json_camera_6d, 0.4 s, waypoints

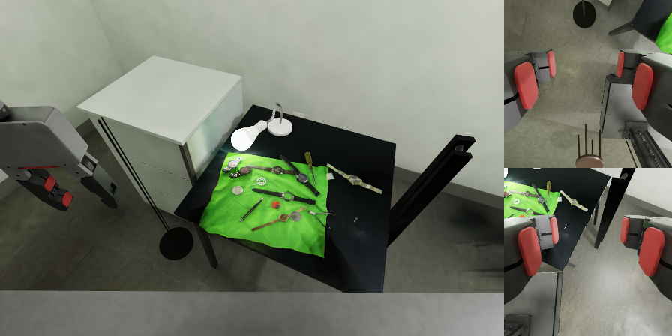R 501 59 380, 0 8 100, 100 -1 0, 106. L -426 86 628, 1 61 79, 100 -1 -1, 106. Base. Camera 760, -1 -64 -77
{"right": {"position": [0.501, 0.059, 0.380], "rotation": [-0.011, -0.997, 0.077, 1.000, -0.011, -0.001], "gripper": 0.106}, "left": {"position": [-0.426, 0.086, 0.628], "rotation": [-0.003, -0.793, 0.610, 1.000, -0.010, -0.009], "gripper": 0.106}, "base": [0.000, 0.000, 0.000]}

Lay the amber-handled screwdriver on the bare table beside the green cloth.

{"right": {"position": [0.501, 0.059, 0.380], "rotation": [-0.010, -0.997, 0.077, 1.000, -0.010, 0.000], "gripper": 0.106}, "left": {"position": [-0.426, 0.086, 0.628], "rotation": [-0.001, -0.793, 0.609, 1.000, -0.009, -0.010], "gripper": 0.106}, "base": [0.015, -0.011, 0.041]}
